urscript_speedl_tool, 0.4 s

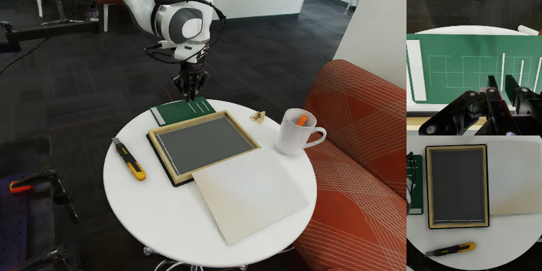R -2 499 741, -2 100 1, 88 1 47, 18. Camera 551, 6 67 74, 100 -9 0

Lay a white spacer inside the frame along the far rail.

speedl(in_tool([0.001, 0.002, 0.029, 0.00, 0.00, 0.00]), a=5)
rq_move(204)
